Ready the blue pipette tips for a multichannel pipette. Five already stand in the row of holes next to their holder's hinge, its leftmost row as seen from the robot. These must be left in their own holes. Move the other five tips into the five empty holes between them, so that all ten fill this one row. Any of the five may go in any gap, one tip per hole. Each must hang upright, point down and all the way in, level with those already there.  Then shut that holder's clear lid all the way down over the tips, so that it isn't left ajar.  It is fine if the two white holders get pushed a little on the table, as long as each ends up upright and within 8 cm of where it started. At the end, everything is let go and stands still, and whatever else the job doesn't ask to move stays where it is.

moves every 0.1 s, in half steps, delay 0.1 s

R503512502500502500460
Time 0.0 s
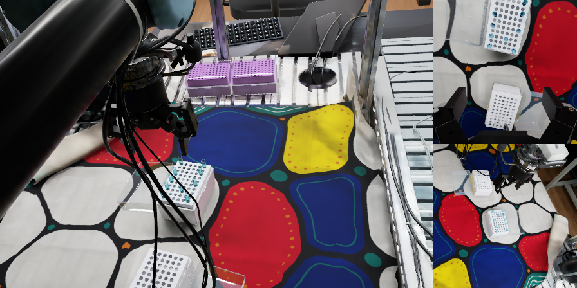C542 R458634395500600502401500512088

R505522506500504500460
R509534509500508500460
R512540511500510500490
R513544512500510500460
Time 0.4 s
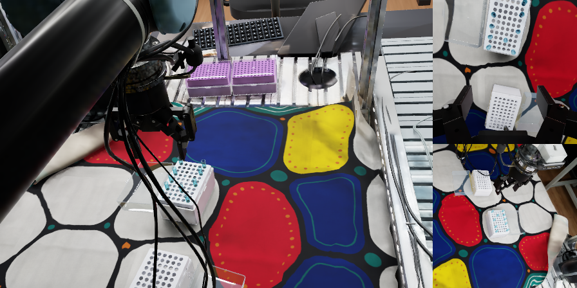C542 R458637395500600502401500514061

R512538511500508500460
R512540511498508499472
R510542510498508499472
R510544510498510499479
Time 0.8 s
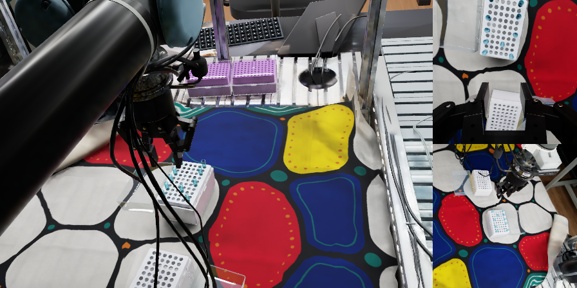C542 R460641397500600501402500518027

R510546510500510500493
R510546510500510500500
R513546509499510502500
R511544508499510502500
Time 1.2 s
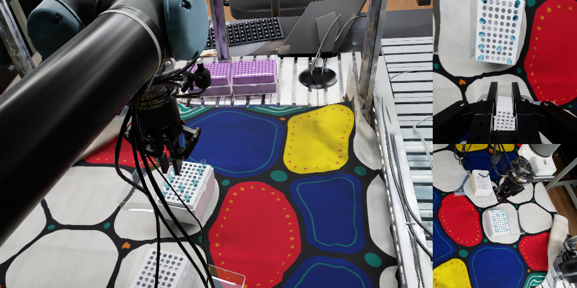C542 R461647398500600501402500522020

R510542510499510502500
R507534507500508500500
R505532506500506500500
R505528506500506500500
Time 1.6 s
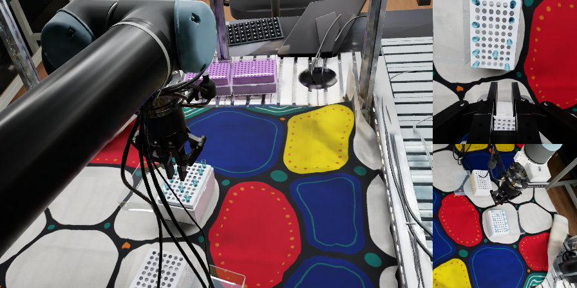C542 R462651399500600501403500525020

R505528503
R505526503500506500500
R505524503
R503522502
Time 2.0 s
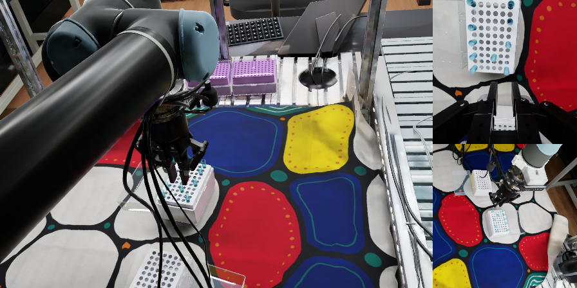C542 R462655399500600501404500527020

R503520502498504499500
R503518502
R503518502498504499500
R502516501
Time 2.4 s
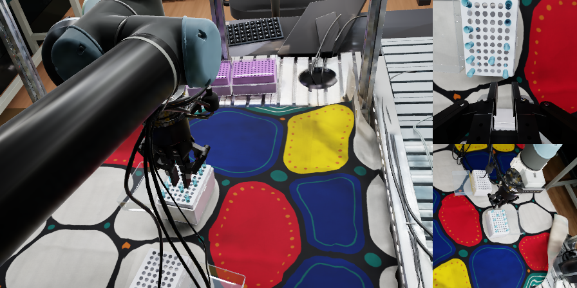C542 R463657399500600500404500529020

R500514503
R500512503
R500512503500502500500
R502510501
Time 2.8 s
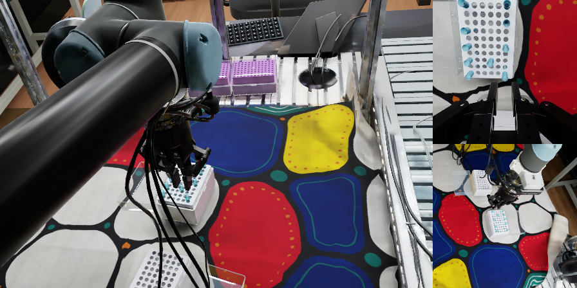C542 R463658400500600500405500530020

R502510501
R502510501500502500500
R502510501
R502510501
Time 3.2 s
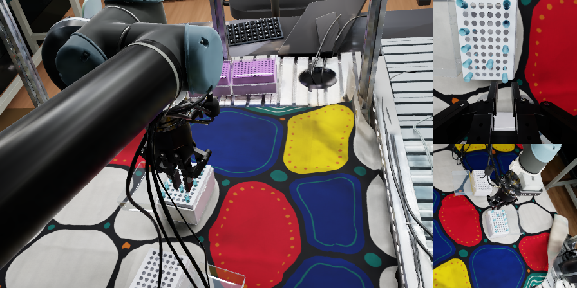C542 R463659400500600500405500530020

R502510501500504500500
R502510501
R502510501
R502508501
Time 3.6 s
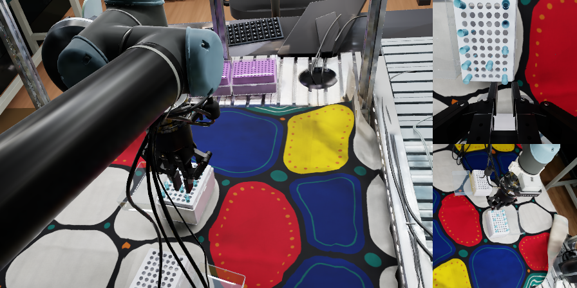C542 R463660400500600500405500531020

R502508501
R502506501
hold
hold
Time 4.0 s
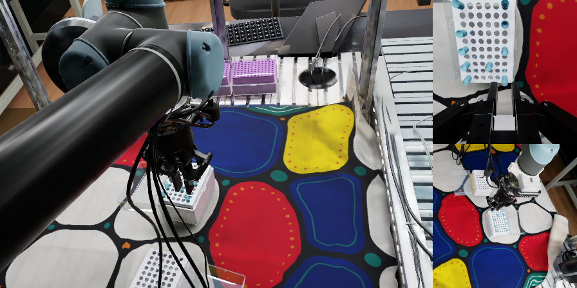C542 R463661400500600500405500532020

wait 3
R500510500
R500522500
R498530499
R498534499
R498528499
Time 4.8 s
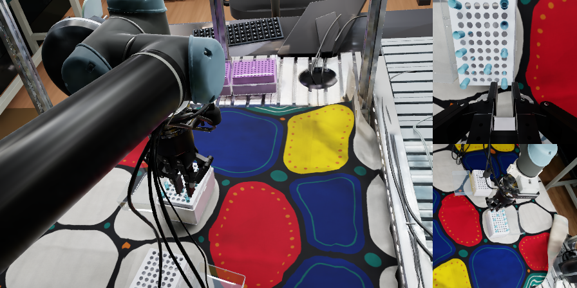C542 R463664400500600500405500532020

R499522502
R499514502
R499508502
R500504500500500500480
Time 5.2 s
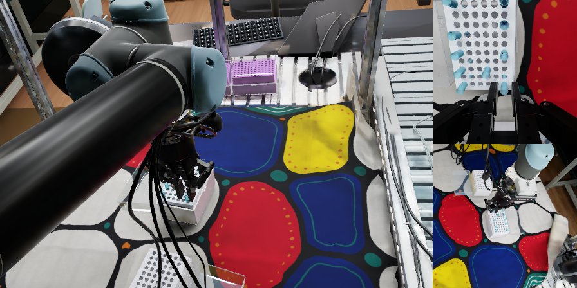C542 R463667400500600500405500532020

R498502499500500500480
R498500499500500500480
hold
R500498500500500500490
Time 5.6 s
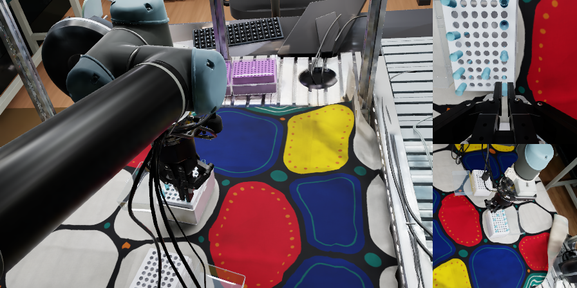C542 R463667400500600500405500532008

R500498500500500500492
R500498500500500500492
R500498500500500500492
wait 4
R499486502
R500472500
R500444500
R500422500
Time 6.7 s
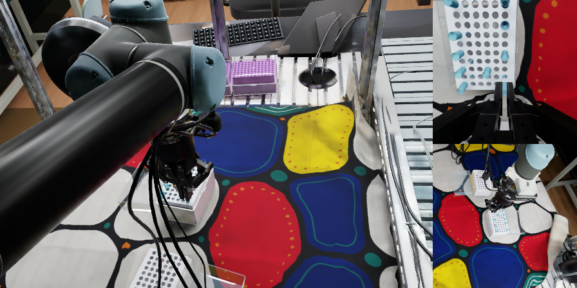C542 R463665400500600500405500532008

R500406500
R500398500
R489406512
R479416526
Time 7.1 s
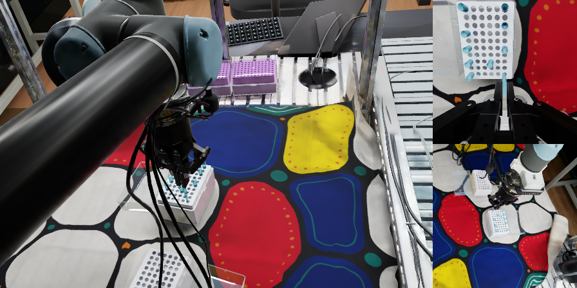C542 R463654400500600500405500532008

R463424545
R450432560
R445440564
R443446565
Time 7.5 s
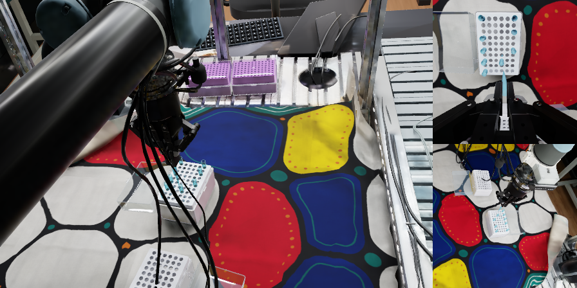C542 R459644406500600500405500532008

R458462549
R471476533
R484488518
R491496509
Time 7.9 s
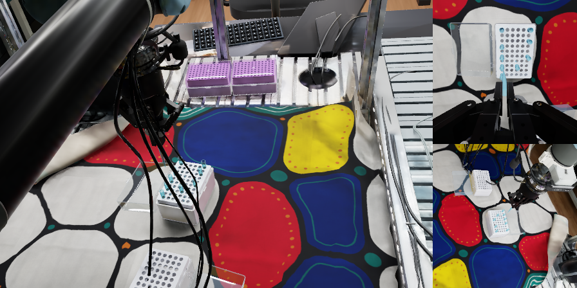C542 R454639411500600500405500532008

R497500505
hold
hold
hold
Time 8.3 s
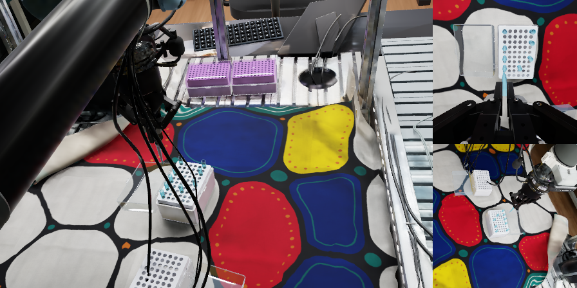C542 R453639412500600500405500532008

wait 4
R501512498
R501524498
R502536497
R504542498
R504540498
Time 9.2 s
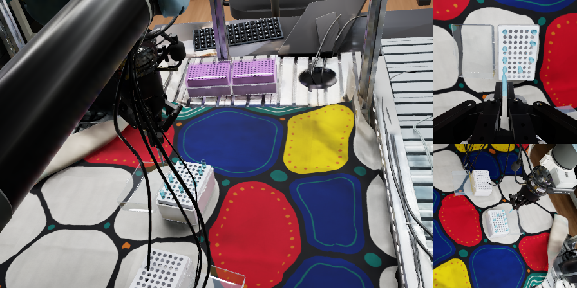C542 R453643412500600500405500532008

R503540500
R501542498
R500544500
R500542500
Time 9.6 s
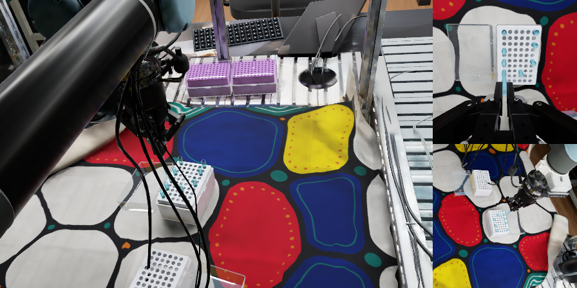C542 R454648412500600500405500532008

R500544500
R500544500
R500546500
R498548499
